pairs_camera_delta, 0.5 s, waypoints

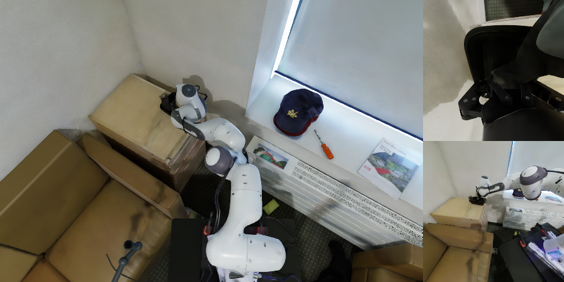R -186 -186 1597, -23 14 96, -59 76 -26, 61. Camera 1365, 0 -46 -89

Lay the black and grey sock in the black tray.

position x=+4 y=-1 z=+15 rotation rx=+1.9 ry=+0.8 rz=+0.3 grip=-38
